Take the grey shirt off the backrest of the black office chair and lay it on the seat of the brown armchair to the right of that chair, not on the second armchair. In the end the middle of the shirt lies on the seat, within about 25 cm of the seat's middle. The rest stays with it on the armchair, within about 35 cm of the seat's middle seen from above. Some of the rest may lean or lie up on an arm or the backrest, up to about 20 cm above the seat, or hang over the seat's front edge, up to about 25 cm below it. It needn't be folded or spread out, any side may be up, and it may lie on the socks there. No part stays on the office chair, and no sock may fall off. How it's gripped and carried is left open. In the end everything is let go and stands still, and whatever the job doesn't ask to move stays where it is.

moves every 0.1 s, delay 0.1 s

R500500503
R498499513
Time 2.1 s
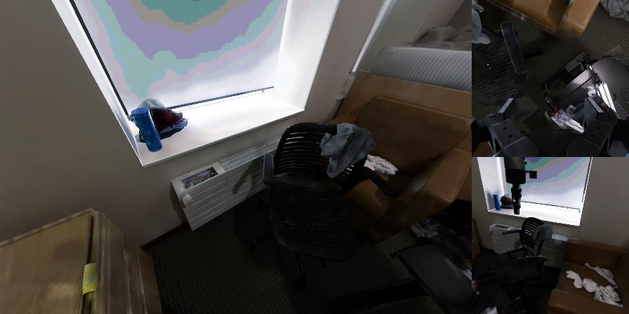C541 R704537338500600497586498449085

R496499529500499500500
R492500548500498500500
R486503569500497500500
R479509588501496500500
R470517605501495500500
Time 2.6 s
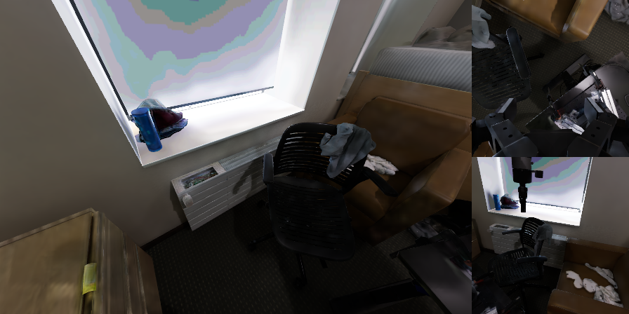C541 R703536348501600497586498450085

R460529617501495500500
R465526593501496500500
R456538597501496500500
R447550600501496500500
R455543579500496500500
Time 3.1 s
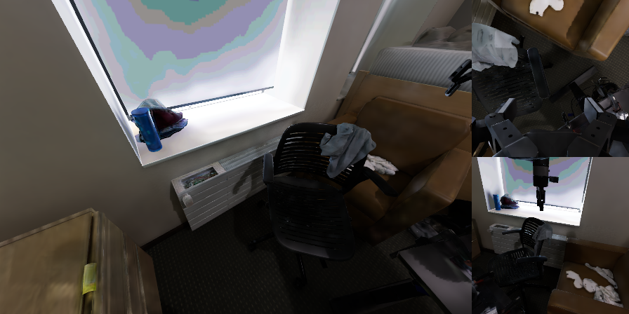C541 R693543379501600499589499454085

R445556585500496501500
R436568585500496501500
R447557567500497501500
R438568567500496500500
R434575563500496500500
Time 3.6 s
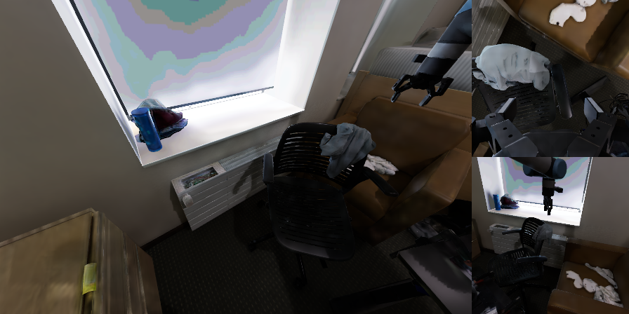C541 R677559404500600499591499458085

R429582560501496500500
R430583553501496500500
R438575542500497500500
R452559529
R468540518
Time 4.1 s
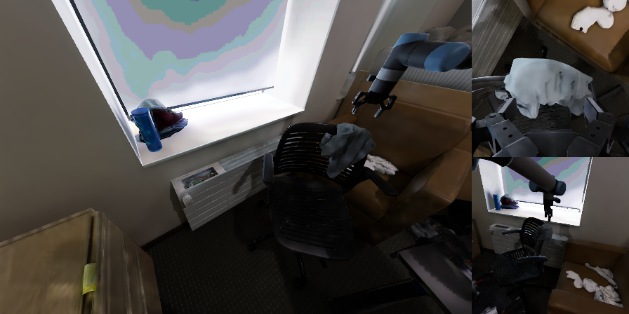C541 R657581421500600500592500461085

R481525510
R490514504
R495508501
R498505500
R499503500
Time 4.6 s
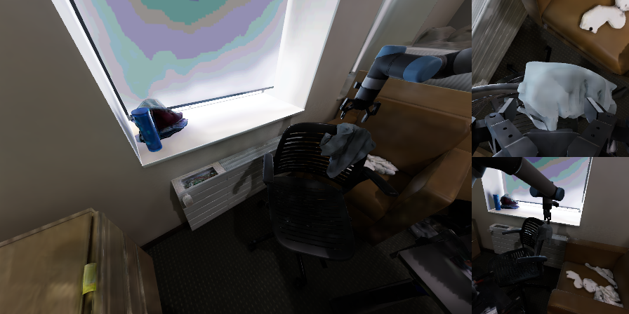C541 R651588425500600500592500462085

hold
hold
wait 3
R505503500
R509508501
R512512501
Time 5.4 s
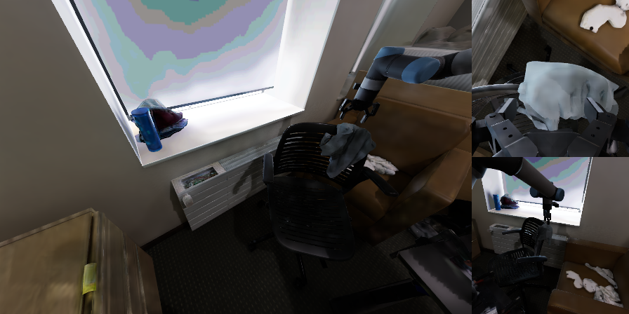C541 R651589425500600499592499462085

R513514501
R511517501
R508519500
R505518500
R504516499
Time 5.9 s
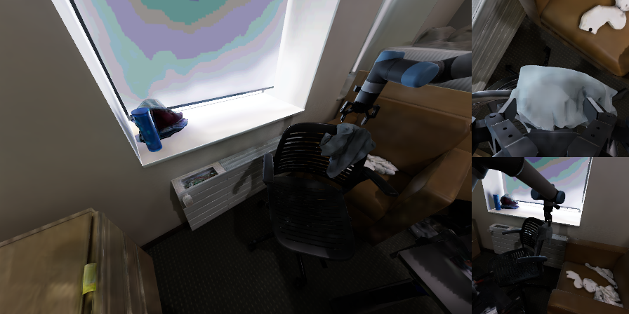C541 R654593425500600500592500462085

R503512499500500500460
R502508499500500500460
R502505499500500500460
R502503499
R502502499500500500460
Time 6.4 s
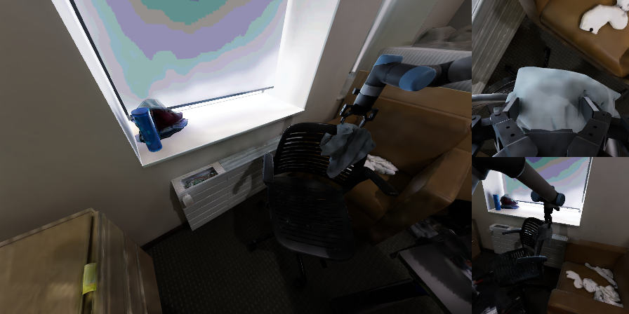C541 R654596425500600500592500462070

R502502499500500500460
R501501499500500500460
R501501499500500500460
R501500499499500500460
R501498498499500500469
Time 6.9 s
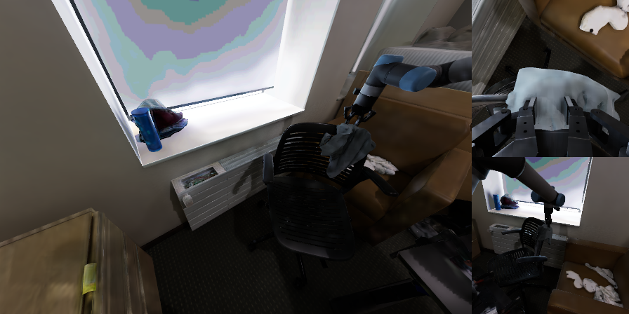C541 R654596426500600501593500462030

R501496498499500500470
R501496499499500500470
R500490499499500500470
R500484500
R500479500
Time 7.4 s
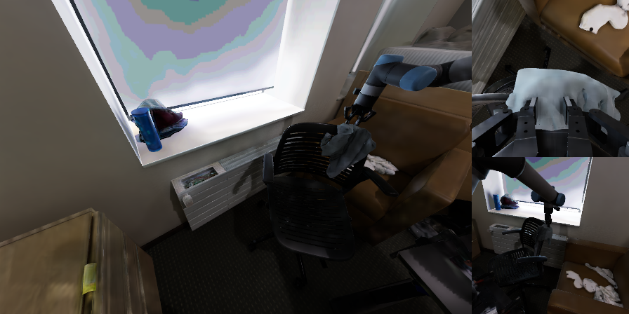C541 R654595425500600500592500462029

R501474501
R501471501501500500473
R500469501501500500474
R500468502501500500476
R500468502501500500476
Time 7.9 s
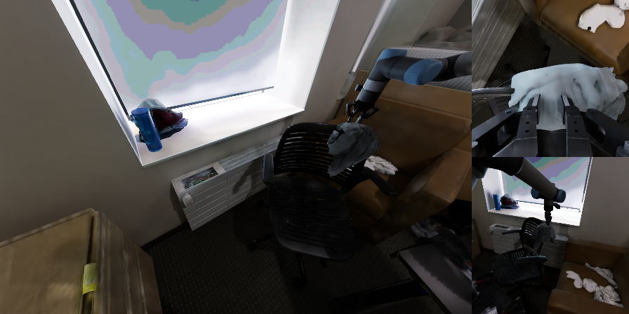C541 R655590425500600499593500462024

R500474503501500500476
R500479503
R500485503
R500488502
R500490502
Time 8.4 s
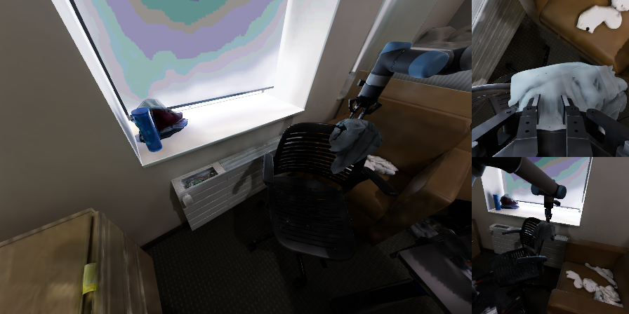C541 R655585425500600498593499462024

R500491502
R500492502
R500494502
R500496501
hold
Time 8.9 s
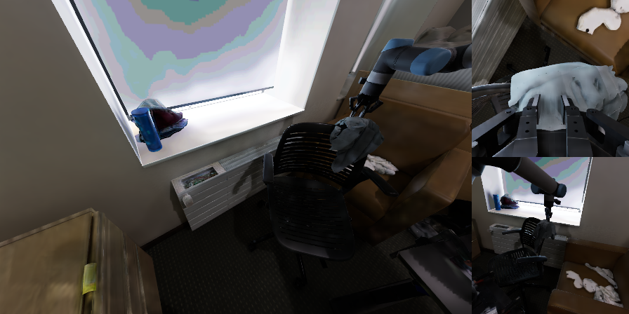C541 R655583425500600499593500462024

hold
hold
R500502500
R500502500
R500502500
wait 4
R515489499
R551459496
R597421487
